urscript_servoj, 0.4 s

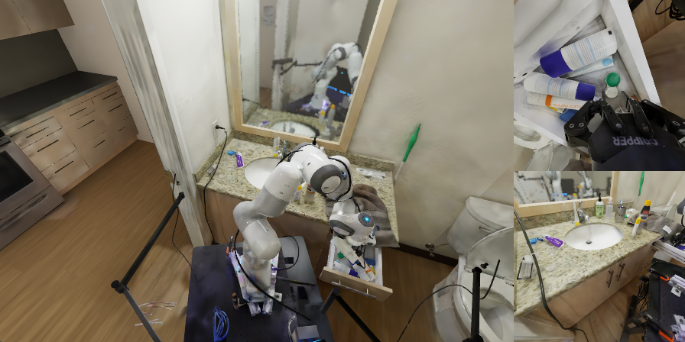R joints -68 29 -12 -136 46 164 -64, 55 -488 -95, 11 -5 -99, 87 49 7, 41. Camera -487 50 1028, 73 -8 -67, -11 -99 0
servoj([-1.1875, 0.5003, -0.2025, -2.3768, 0.8111, 2.8682, -1.1103])
rq_move(137)

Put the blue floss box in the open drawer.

servoj([-1.0660, 0.3418, -0.3521, -2.4420, 0.6491, 2.7749, -0.9672])
rq_move(140)
